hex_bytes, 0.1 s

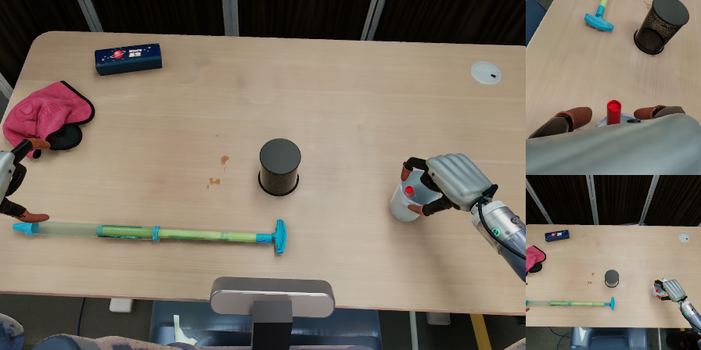R 277 734 353, -66 75 6, -15 -21 97, 46, tips -6 92 123, -15 131 143, -20 84 86, -32 86 70, -46 89 58. L -361 639 325, 50 79 36, 0 -41 91, 105, tips 4 66 138, 14 157 140, 21 81 89, 33 83 69, 50 84 62. Camera 853, 0 88 47, 100 0 0

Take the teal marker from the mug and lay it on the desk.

800800800800800800FFF800800800800800800800800800800800800800800800800800800800800800000800800800800800800800800800800800800800800800
